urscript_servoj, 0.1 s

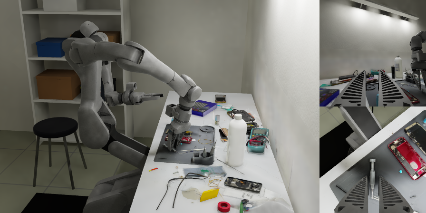R joints 21 -42 -136 -90 24 17 58, 429 -157 24, -23 21 -95, 68 73 0, 30. L joints 129 71 34 -109 -3 -64 53, 325 211 159, 92 -34 19, -34 -94 0, 34. Camera 524 -1771 824, -9 93 -34, 100 10 0
servoj([0.3692, -0.7343, -2.3710, -1.5667, 0.4265, 0.2994, 1.0202]) # right
rq_move(192) # right
servoj([2.2464, 1.2463, 0.5918, -1.9027, -0.0489, -1.1151, 0.9208]) # left
rq_move(183) # left

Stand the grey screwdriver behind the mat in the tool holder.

servoj([0.3603, -0.7309, -2.3731, -1.5636, 0.4224, 0.3008, 1.0137]) # right
rq_move(178) # left
